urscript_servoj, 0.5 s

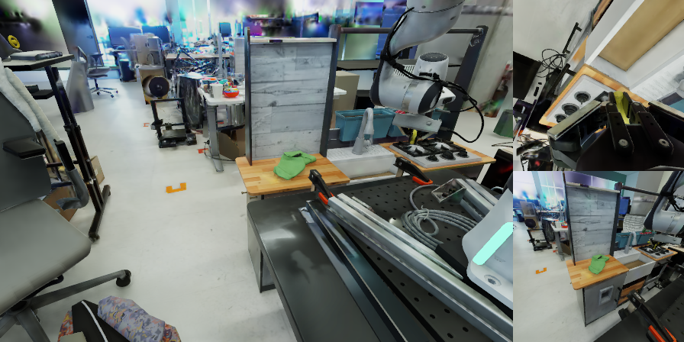R joints -8 61 -20 -98 46 180 -6, 597 -399 126, 27 -37 -89, 81 59 0, 13. Camera -139 415 497, 85 -22 -49, -25 -97 0
servoj([-0.1447, 1.0666, -0.3445, -1.7155, 0.8055, 3.1425, -0.1031])
rq_move(216)

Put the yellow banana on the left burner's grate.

servoj([-0.2203, 1.5372, -0.5540, -1.0553, 0.7525, 2.9745, 0.1910])
rq_move(254)
